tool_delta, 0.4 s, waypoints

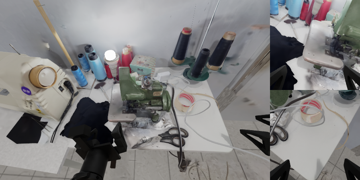R 352 402 149, -38 66 64, 86 0 51, 80. L -116 389 144, 4 38 93, 95 -30 8, 89. Camera 565, -5 79 61, 100 6 0

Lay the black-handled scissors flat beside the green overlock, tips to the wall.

R519394528532480458491 L499497499501500501500
